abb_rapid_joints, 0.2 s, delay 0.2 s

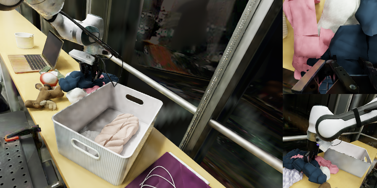R joints 27 55 5 -70 -4 125 3, 649 384 92, -1 1 -100, -48 87 1, 48. Camera 302 -410 540, 61 63 -48, 78 -59 22
MoveAbsJ [26.8,54.8,5.1,-70.2,-4.5,124.8,3.1], vmax, fine, tool0;
g_MoveTo 48.3;

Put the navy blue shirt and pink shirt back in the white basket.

MoveAbsJ [27.1,55.3,4.8,-70.4,-5.0,125.4,3.1], vmax, fine, tool0;
g_MoveTo 7.7;
